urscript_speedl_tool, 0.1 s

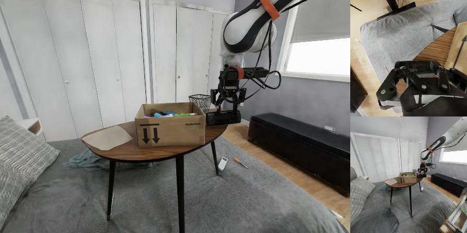R 207 187 615, 0 100 0, -98 0 -18, 67. Camera 261, -1 31 95, 100 3 0

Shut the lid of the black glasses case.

speedl(in_tool([-0.037, -0.003, 0.007, 0.00, 0.00, 0.00]), a=5)
rq_move(63)
